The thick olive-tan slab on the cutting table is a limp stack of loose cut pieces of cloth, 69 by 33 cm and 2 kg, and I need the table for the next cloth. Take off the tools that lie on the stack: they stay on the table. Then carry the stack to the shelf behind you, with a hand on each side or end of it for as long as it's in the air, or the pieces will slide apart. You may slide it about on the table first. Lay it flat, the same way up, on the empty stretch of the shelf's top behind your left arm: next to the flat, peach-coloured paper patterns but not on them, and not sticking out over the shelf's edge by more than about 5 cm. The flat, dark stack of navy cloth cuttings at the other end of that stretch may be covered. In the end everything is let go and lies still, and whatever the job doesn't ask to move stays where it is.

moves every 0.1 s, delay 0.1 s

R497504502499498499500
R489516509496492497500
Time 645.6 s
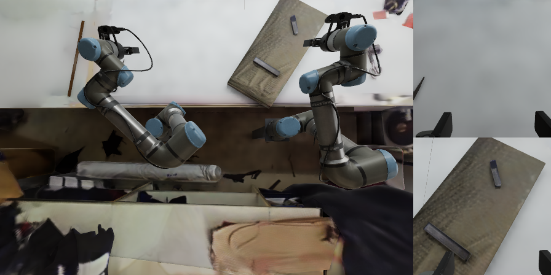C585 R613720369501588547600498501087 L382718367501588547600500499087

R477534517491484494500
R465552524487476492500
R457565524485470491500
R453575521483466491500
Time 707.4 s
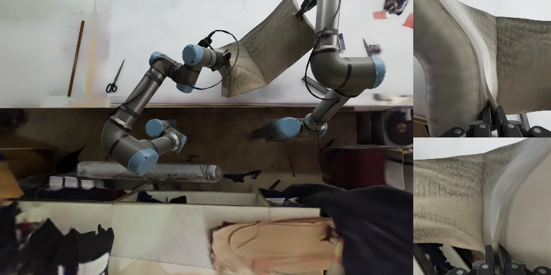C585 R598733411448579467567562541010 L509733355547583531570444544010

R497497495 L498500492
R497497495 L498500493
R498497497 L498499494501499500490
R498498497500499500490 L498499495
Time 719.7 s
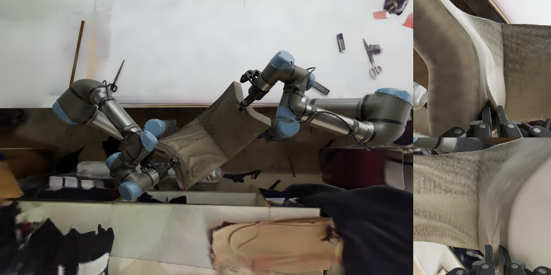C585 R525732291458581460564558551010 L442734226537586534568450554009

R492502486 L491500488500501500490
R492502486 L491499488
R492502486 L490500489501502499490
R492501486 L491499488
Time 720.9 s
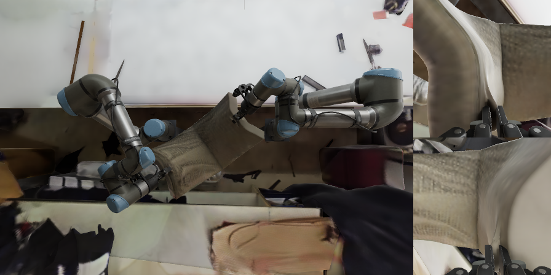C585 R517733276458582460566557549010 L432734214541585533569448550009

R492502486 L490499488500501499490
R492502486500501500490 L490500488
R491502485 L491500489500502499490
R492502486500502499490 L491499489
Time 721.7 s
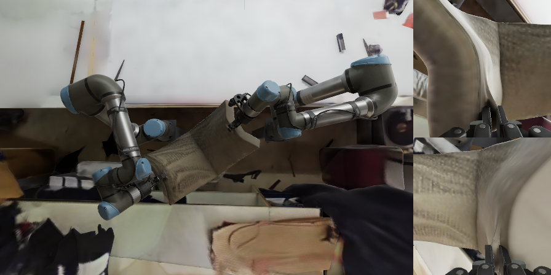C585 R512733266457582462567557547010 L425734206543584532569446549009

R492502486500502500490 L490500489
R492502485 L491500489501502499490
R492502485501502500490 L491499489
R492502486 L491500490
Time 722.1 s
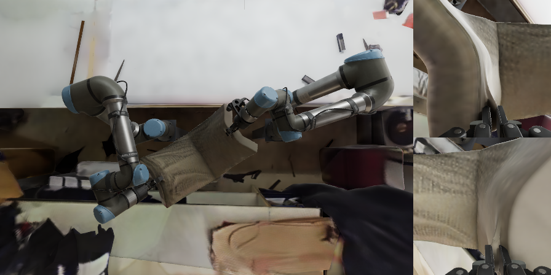C585 R509733261457582462568557546010 L421734202545584531569445547009

R492502486 L490500489500501500490
R492502486500501500490 L490500489500502500490
R491502485500502500490 L490499489
R491501485 L490500490501502499490
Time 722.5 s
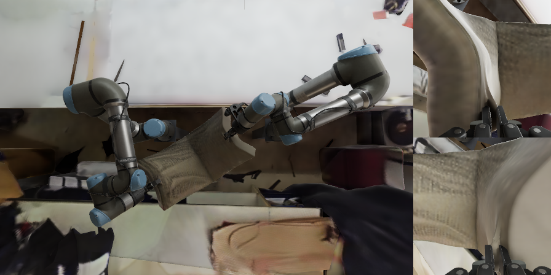C585 R506733255456582463569557545010 L417734198546583531570445546009

R491502486501502500490 L490500490
R492502485 L490500490
R492501485500502501490 L491499489501501499490
R492501485 L491500489
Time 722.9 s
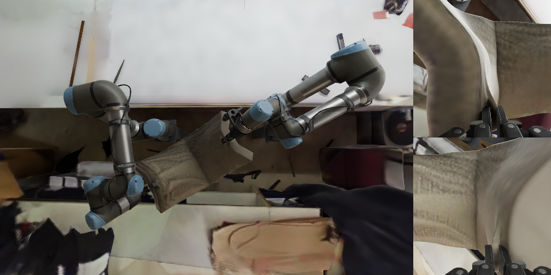C585 R504733250455582465570557544010 L414734194547583530570444544009

R492501486500502501490 L491500490501502499490
R492502486 L491500490
R491501485501502500490 L490500490500502499490
R491501485 L491500489
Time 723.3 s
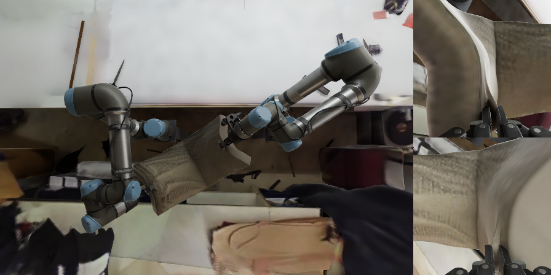C585 R501734244454582466570557542010 L410734190548582530570443543009

R491500485500502501490 L490500490500502499490
R492500485 L491500489
R492501485500502501490 L490500490501502499490
R492503486 L491500490
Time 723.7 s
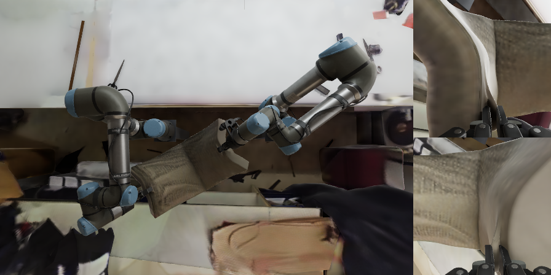C585 R498733239452581466571558541010 L407735186550582529571443541009

R492500486501502500490 L490500490501502500490
R492500485501502501490 L491500490
R492500485501503501490 L490500490501502500490
R491501485 L491500490
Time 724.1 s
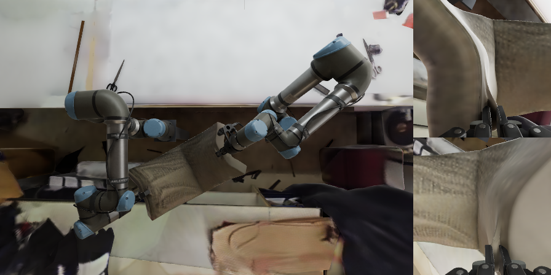C585 R496734234452581468571558540010 L403735183550582528571442540009

R491501485500502500490 L490500490501502499490
R492501485 L491500490
R492501485500502501490 L490500490500502499490
R492501485 L491500490
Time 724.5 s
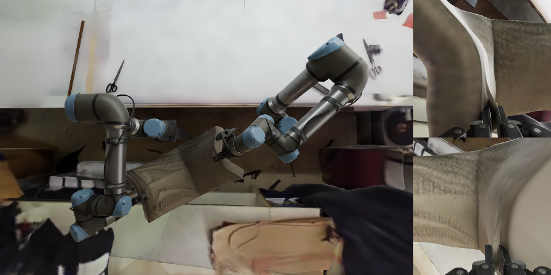C585 R493734229451581469572558538010 L400735180551581528572441538009

R491500485501503501490 L491500490500502499490
R492500485 L491500490
R492500485 L491500491501502499490
R492501485500502500490 L491500490
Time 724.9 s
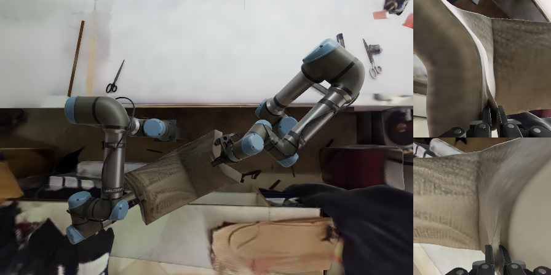C585 R490734223449581471573558536010 L396735176553581526572441537010

R491501485 L491500490501502500490
R492501485500503501490 L490500490
R492501485 L490500491501502500490
R492500485 L490500491
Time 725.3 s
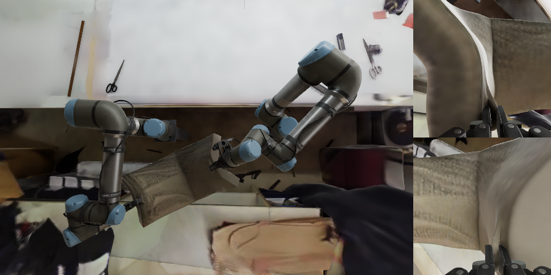C585 R488734218448581472573559535010 L392735172553580526572441535010

R491500485501502501490 L491500491501502499490
R492501485 L491500491
R492501485501503501490 L491501490500502499490
R492501486 L491500490500502500490
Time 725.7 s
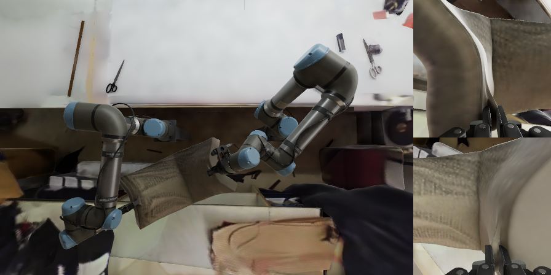C585 R485734212447581474574559533010 L389735169554580525573440533010

R491500485 L490501490
R491501485500502501490 L491500490500502500490
R492501485 L490501491
R492501485500502501490 L491500491501502499490
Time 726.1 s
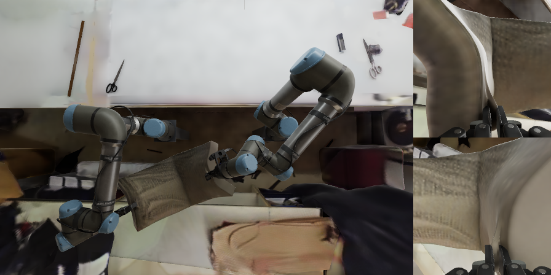C585 R483735207446580475574559532010 L385735166555580524573440532010

R492500485500502500490 L491500490
R492500485 L491500490501502500490
R492501485501502500490 L491500490
R492502485501502501490 L490500491500502500490
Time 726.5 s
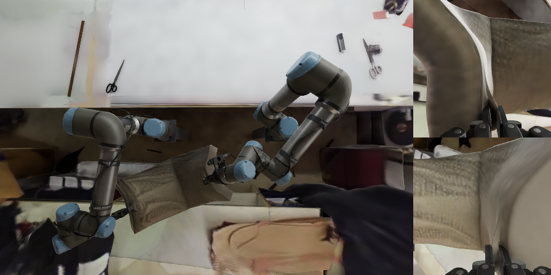C585 R480734202445580476575559530010 L382735162556580523574440530010

R491501485 L491501491
R492501485500502501490 L491501491500502499490
R491501485 L491500490
R492501485500502500490 L491500490500502500490
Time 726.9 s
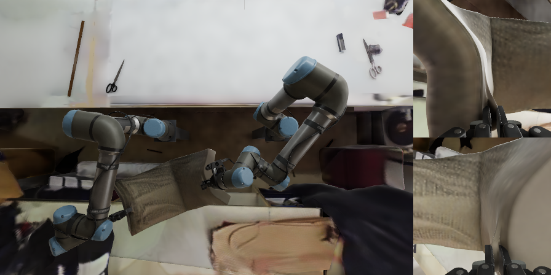C585 R477735196444580478575560529010 L379736159556580522574440529010

R491501486501502500490 L491500490501502500490
R492501485 L491501491
R492502485501502501490 L490500491500502500490
R492501485 L491501491
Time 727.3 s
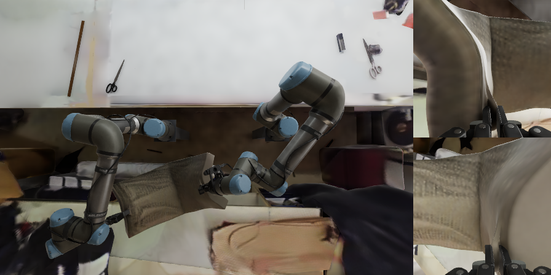C585 R475735191444580479575560527010 L375736156557580521575439527010

R492501485500502501490 L490501490500502500490
R491501485 L491501490
R492501485500502500490 L491500491501502499490
R492500485 L491500491
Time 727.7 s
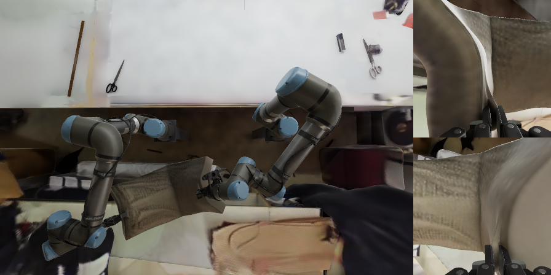C585 R472735186443580480576560526010 L372736152557580519575440526010

R492501485500502500490 L491500491500502500490
R492502486 L491501491500502500490
R492502485500502501490 L491501491
R492501485 L490501490500502500490
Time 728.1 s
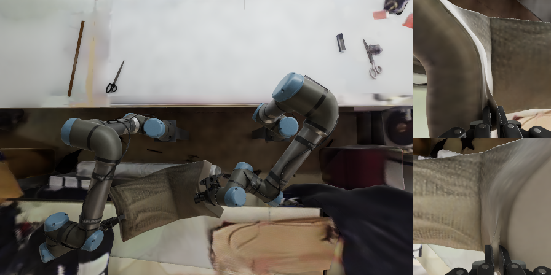C585 R469735181443580481576560524010 L369736149558580518576440524010

R491501485500502501490 L491500490
R491501485 L491501490500502500490
R492502485500502500490 L491500490
R492502485 L491501491500502500490
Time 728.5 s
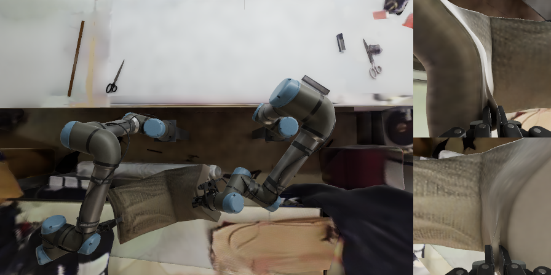C585 R467735176442579482576561522010 L366736146558580517576440523010

R492501485500502500490 L491500491
R492502486 L491501491500503500490
R492502486 L491500490
R492502486501501500490 L491501491
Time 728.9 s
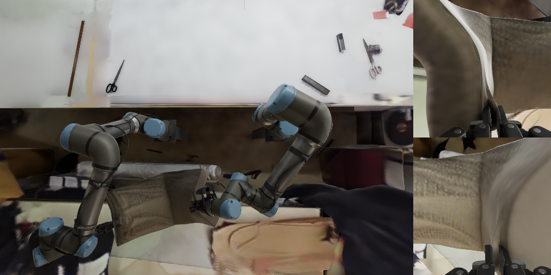C585 R464735170442579483577561521010 L362736142558580515577440521010

R491501485500502500490 L491500490500502500490
R492501485 L491501491
R492502485500502501490 L491501490
R492502485 L492501490500502500490
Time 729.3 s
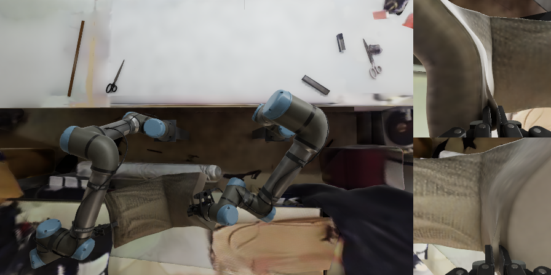C585 R461735165442579484577561519010 L359736139558580514578440520010

R492502485 L491501491
R492502485500501500490 L491500491
R492502485 L491500490500502500490
R492502485499502500490 L491501491
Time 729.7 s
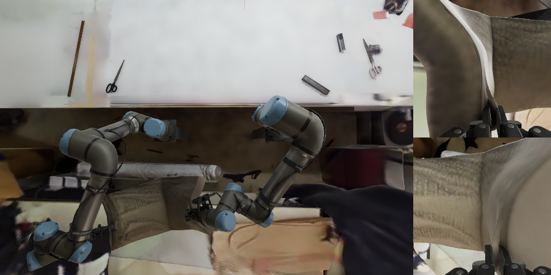C585 R458736160441579484577561518010 L355737136558580512578440518010

R492501485 L491501491500502500490
R492502485 L491501490499502500490
R491502485 L492501491
R492502485500501500490 L492501491
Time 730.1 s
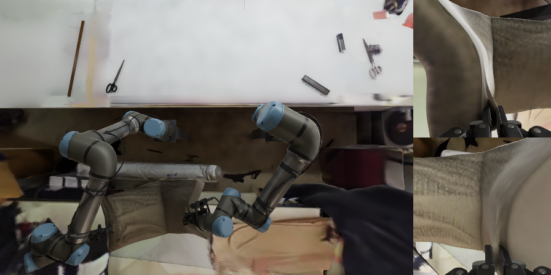C585 R455736154441579484577561516010 L352737133558581510579441517010

R492502485 L492500490500502500490
R492502486 L491501491
R492502485500501500490 L491501490500503500490
R492502485 L491501490
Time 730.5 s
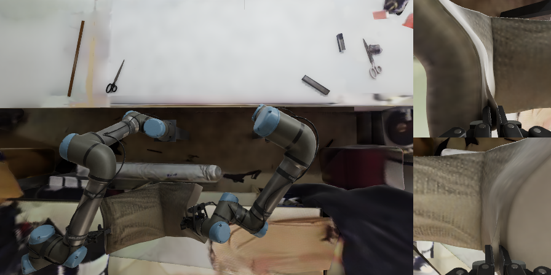C585 R452736149441579485578561515010 L349737129558581509579441516010

R492502485499502500490 L491500491500502500490
R492502485 L491500491499502500490
R492502485 L491501491
R492502485 L492501490500502500490
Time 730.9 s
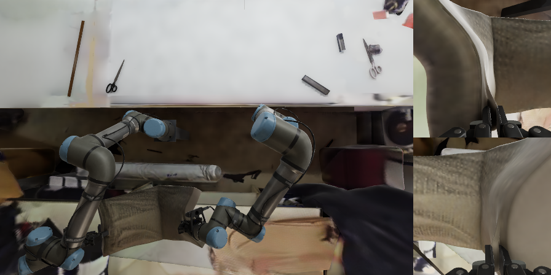C585 R450736145441579485578561513010 L346737126558581507580441514010

R492502485499501500490 L492501490500502500490
R492502485 L492501491500503500490
R492502485 L491501491
R492502485 L491500490499502501490
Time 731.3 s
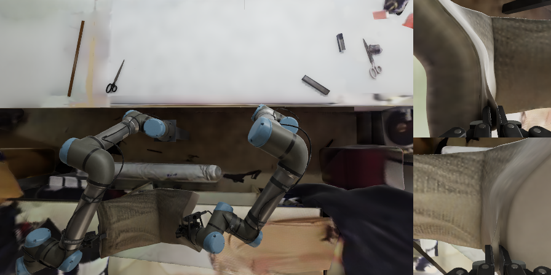C585 R447736139440579484578561512010 L343737123558581505580442512010

R492502485499501500490 L491501491
R492502485 L491501491499502501490
R492502485 L491501491500502500490
R492502485 L492501491500503500490
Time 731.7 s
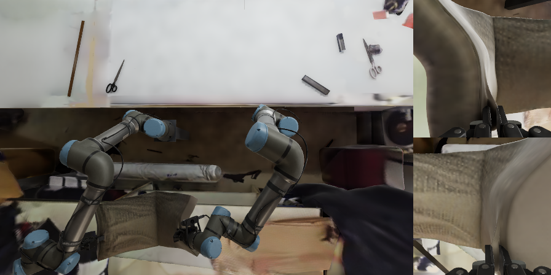C585 R444736134440579484578561510010 L339737119557582502581443512010

R492502485499501500490 L492501490
R492503485 L492501491499502500490
R492502485 L491501490499502500490
R492503484499500500490 L491501491
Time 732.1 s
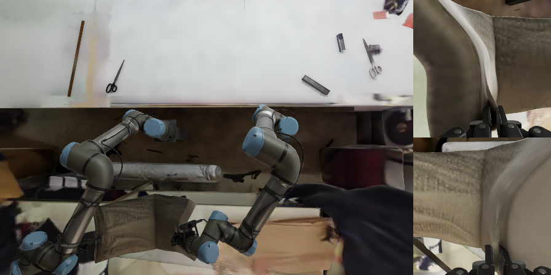C585 R441736129440578483578562509010 L337737116557582501582443510010

R492502484 L491501490499502501490
R492503485 L492501491499502501490
R492502485499501500490 L491502491499503501490
R492503486 L491501491
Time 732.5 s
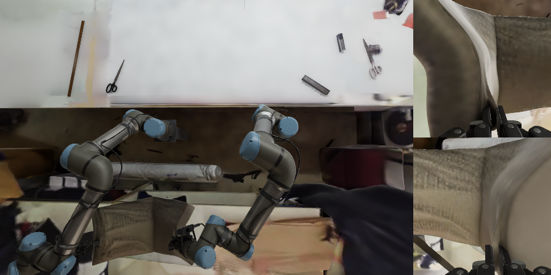C585 R438737123440578482578562508009 L333738113556583498583444509010

R492502486 L491501491500502500490
R492502485499500500490 L492500490500502500490
R491502485 L492501491499503500490
R491503485499501500490 L492501490
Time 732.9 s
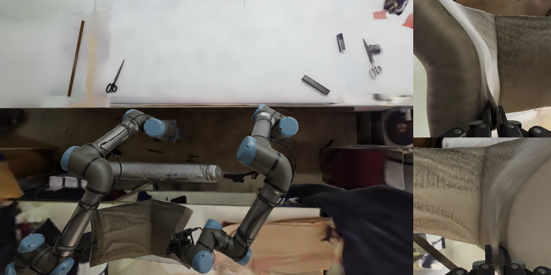C585 R435737118440578482579562507009 L330738109556583496583445507010

R491502486 L492501491499502500490
R492503486499501500490 L492501490500502501490
R492502485 L491501491500503501490
R492503485498500500490 L491501491
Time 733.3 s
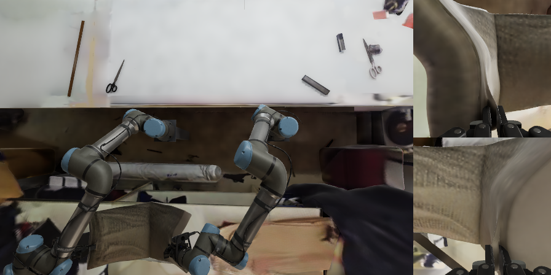C585 R432737113440578481579562505009 L327738106555583493584445505010

R493505485 L490503491499502500490
R494507486499501500490 L490506491
R495508485 L488508490499502500490
R496508485500502501490 L488507490499502500490
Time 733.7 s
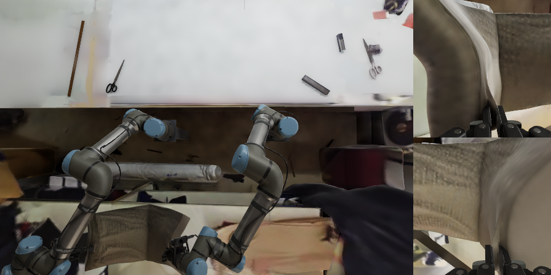C585 R430738108440578480579562503009 L324739103554584491584446504010

R496509485 L488507491499503500490
R496509485 L488507490
R495509485 L488507490499502501490
R497507488500501500490 L492505493
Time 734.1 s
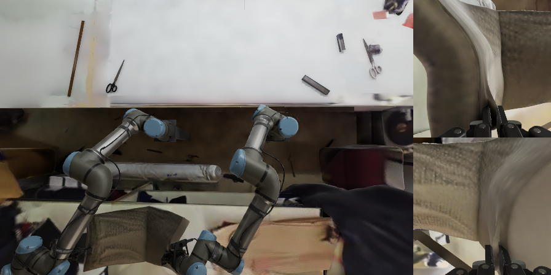C585 R428740102439577481578562502009 L319742099554584489584446502010

R500509492 L493508496
R504512496501502501490 L492512497
R506516496 L490514497500501499490
R506515496502502501490 L490514497
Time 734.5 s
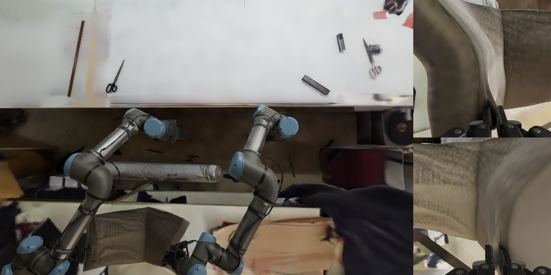C585 R428744100439577482578562501009 L316745097553584488585447502010

R506514496502502501490 L491514497
R506513496502502501490 L491515497
R506516496502501501490 L490514497
R506516496502501501490 L490513497
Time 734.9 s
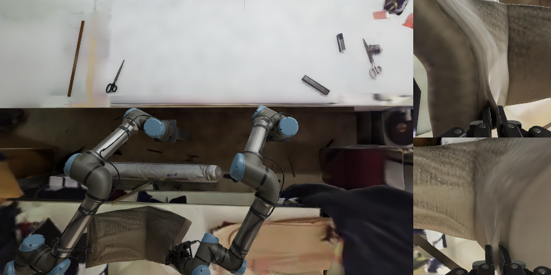C585 R431748099438577485578563501009 L313750097553584487584446501009

R507516497502502501490 L491514498
R508517498503502501490 L492514498500501499490
R508518499503502501490 L492515499
R508517499 L492516499
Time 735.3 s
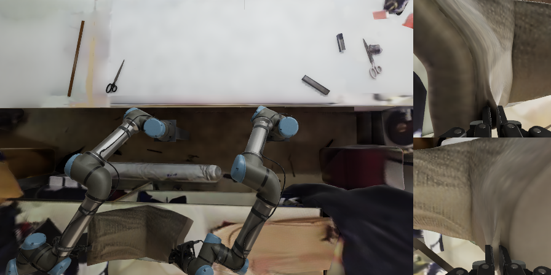C585 R433752098437576487577564500009 L310753096553584487584446501009

R507518500502502501490 L492517499
R508516500 L492517499
R508514500502502501490 L492517499
R508515500503501501490 L492516499
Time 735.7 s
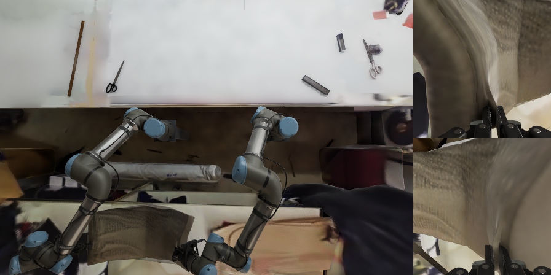C585 R436759097436576491576565501009 L307759095554583487584446501009

R507514499503502501490 L492517500500500499490
R508518499 L492516500
R507518500 L493516499500500498490
R507519500502501501490 L493517499
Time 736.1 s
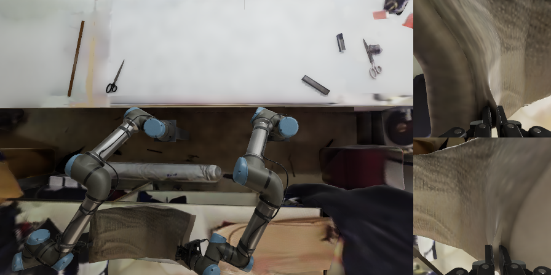C585 R439763097435576494576565501009 L304765095554583486584445501009

R507516500 L493516499
R508515499502502502490 L492515499
R508519500 L492517499500500499490
R507516499 L492516499
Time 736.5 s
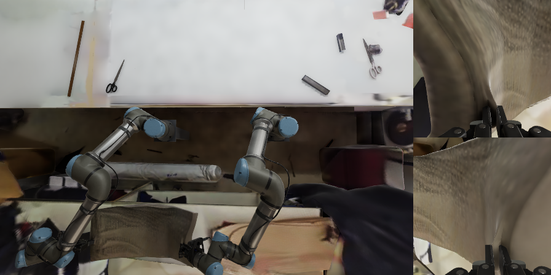C585 R441768097434575495575566501009 L302769095555582487583444501009

R507518500502501501490 L493516499499501498490
R507517499 L494516499
R507519500 L494517499
R507520500 L494517499500500498490
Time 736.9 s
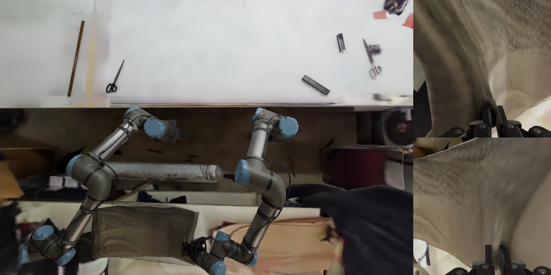C585 R444774097433574498574567500009 L299775094557581485582443501009

R507519500 L493518499
R507518499501500501490 L493517499
R507519499 L494516500500501499490
R506519499502501501490 L494516499
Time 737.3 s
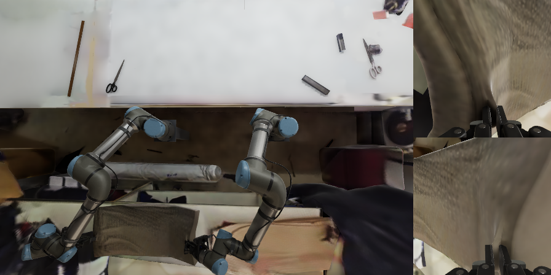C585 R446779097433574498574567501009 L297781094558580485581442501009

R506520500 L494516500499501498490
R506520500501501501490 L494517499
R506520500 L495517499499500498490
R506521500501500501490 L495519499500500498490
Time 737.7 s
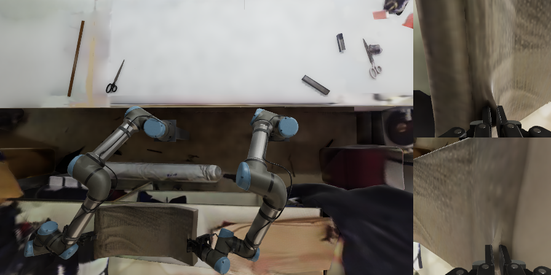C585 R448784096432573499573568500009 L294786094559579483580441501009

R506521500 L495518499500501497490
R506521500501500501490 L496518499
R506520500 L496518499
R506520501501500502490 L496517499500500498490
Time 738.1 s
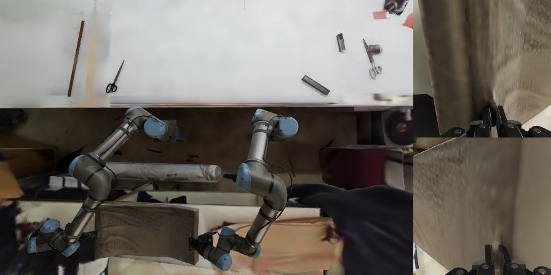C585 R450790096431573499573569500009 L292791094560578483579439501009

R504515501 L497512499
R503514501 L498511499
R502514501 L498511499500501499490
R503516501 L497513500
